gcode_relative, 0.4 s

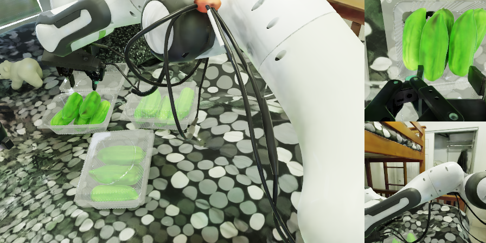R 532 637 140, 8 19 -98, -4 98 19, 63. Camera -250 176 724, 72 16 -67, 13 -99 -10

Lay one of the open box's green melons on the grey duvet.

G91 G1 X0.1 Y2.5 Z-40.5 A-0.1 B0.7 C-0.2 S62.2
